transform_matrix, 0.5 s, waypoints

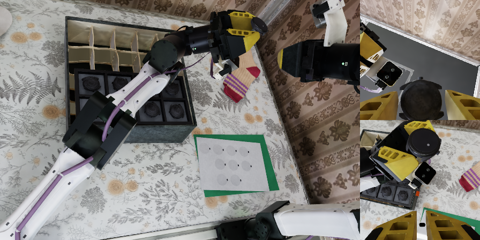R 288 -212 394, 62 19 -76, 23 -97 -6, 6. L 378 -191 364, -22 -70 68, 91 -40 -13, 40. Camera 2 197 723, 39 -41 -82, -18 -91 38
right matrix: 0.752 0.230 0.618 0.288 0.140 -0.972 0.191 -0.212 0.644 -0.057 -0.763 0.394; gripper: 0.006
left matrix: -0.360 0.908 -0.217 0.378 -0.587 -0.401 -0.703 -0.191 -0.725 -0.126 0.677 0.364; gripper: 0.040

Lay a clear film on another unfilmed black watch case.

right matrix: 0.649 0.265 0.713 0.309 0.142 -0.963 0.228 -0.204 0.748 -0.046 -0.663 0.424; gripper: 0.000
left matrix: -0.278 0.916 -0.291 0.354 -0.661 -0.402 -0.634 -0.178 -0.697 0.016 0.717 0.382; gripper: 0.026
